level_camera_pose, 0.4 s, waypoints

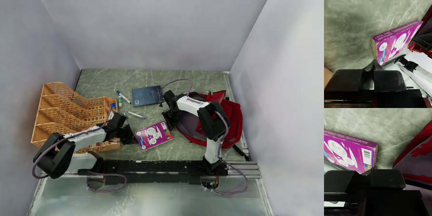R 75 932 421, -27 96 -10, 82 28 51, 0. L -121 932 334, 54 82 19, 76 -57 31, 0. Camera 960, 3 85 52, 100 -3 0
R519733355473596490582528551000 L470733334554582519576443531000

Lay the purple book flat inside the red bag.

R520735356480597490583522551000 L467735334548586519579448533000
